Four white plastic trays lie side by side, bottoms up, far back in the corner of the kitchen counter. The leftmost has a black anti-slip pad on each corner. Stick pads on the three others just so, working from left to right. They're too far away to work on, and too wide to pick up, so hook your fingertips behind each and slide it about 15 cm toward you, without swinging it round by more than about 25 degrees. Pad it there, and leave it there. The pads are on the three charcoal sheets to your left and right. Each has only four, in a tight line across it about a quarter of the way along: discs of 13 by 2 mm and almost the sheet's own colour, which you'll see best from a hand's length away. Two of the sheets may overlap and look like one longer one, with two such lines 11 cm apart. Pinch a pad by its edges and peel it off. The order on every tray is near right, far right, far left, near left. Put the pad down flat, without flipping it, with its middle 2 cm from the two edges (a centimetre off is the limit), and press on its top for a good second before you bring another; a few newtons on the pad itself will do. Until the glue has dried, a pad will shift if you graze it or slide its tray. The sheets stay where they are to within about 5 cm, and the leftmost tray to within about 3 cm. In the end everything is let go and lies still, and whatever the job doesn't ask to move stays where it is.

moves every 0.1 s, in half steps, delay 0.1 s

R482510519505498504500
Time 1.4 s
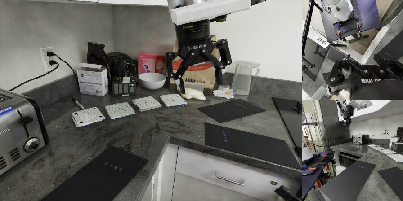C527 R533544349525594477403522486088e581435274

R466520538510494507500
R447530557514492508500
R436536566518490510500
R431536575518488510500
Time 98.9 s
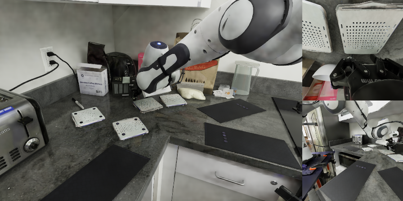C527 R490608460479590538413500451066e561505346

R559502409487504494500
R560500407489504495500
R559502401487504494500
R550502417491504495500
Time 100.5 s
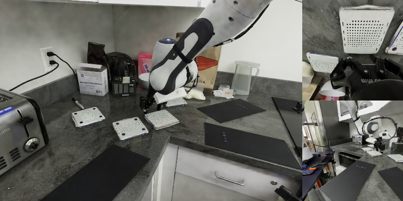C527 R504607432488597523413501451066e567478339

R506418494
R508420488
R510444482
R509470478
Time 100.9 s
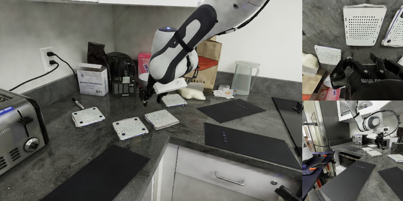C527 R504596434488596525413502451066e568474337

R509490478
R509498478
R508500481
R507496483
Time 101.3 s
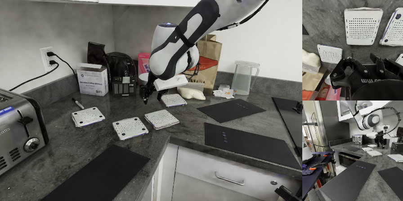C527 R504596433488596524413501451066e569472336

R506494487
R502494492
R501494496
hold
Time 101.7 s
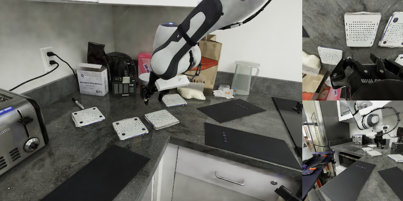C527 R505595431488597523412500452066e570471336

hold
R497502503
R497502503
R496502505
R496502505
R497502503
R499502504
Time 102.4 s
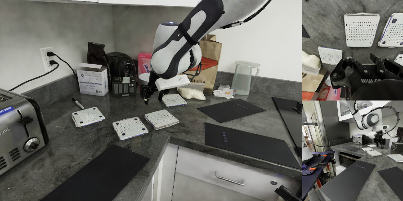C527 R505594431487597523413500452066e570471335

R499504504
R499504502
R523504492498508499500
R548504481494514498500
R574502470492520498491
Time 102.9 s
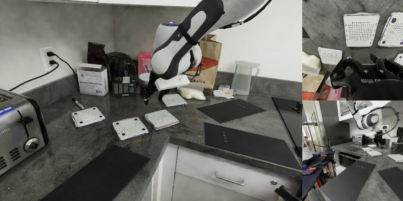C527 R506595430488597522411499454066e571470335

R593496463492522498491
R598488459492524498493
R600484453490526499489
R599482449490526499489
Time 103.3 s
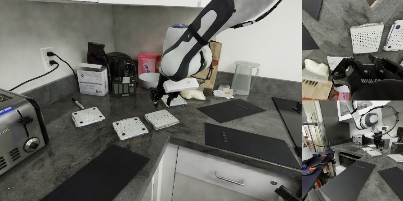C527 R517597427490598520407498463056e574467334

R597484448490526499491
R598484446490526497488
R598486446490526497488
R595486447490526497491
